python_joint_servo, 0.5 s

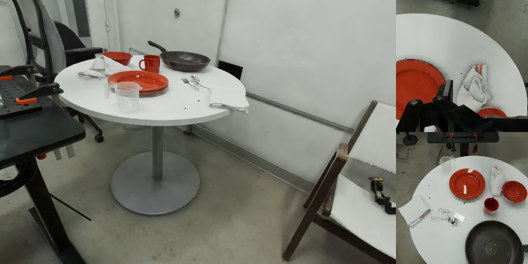R joints 10 -29 8 -149 11 119 0, 352 141 375, -6 10 -99, -18 98 11, 88. Camera 19 -754 353, 69 50 -53, 64 -76 11
arm.servo_j([0.175, -0.500, 0.134, -2.601, 0.196, 2.084, 0.007])
arm.gripper.move(0.088)

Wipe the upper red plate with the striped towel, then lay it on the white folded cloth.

arm.servo_j([0.178, -0.347, 0.216, -2.675, 0.201, 2.400, 0.104])
